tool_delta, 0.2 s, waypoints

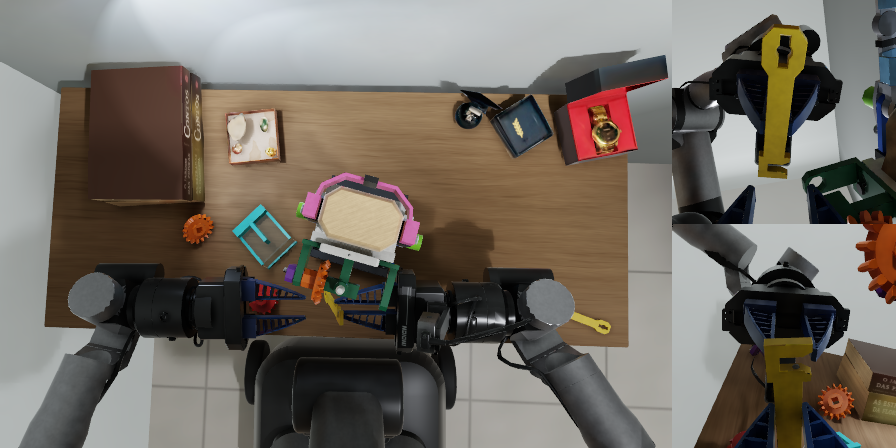R -14 696 -80, -100 0 1, 1 -26 97, 13. L -81 678 -79, 100 1 0, 0 -15 99, 26. Camera 858, -4 100 6, 100 4 0

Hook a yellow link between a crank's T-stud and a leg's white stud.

R501500501500500501487 L500495508501498513500
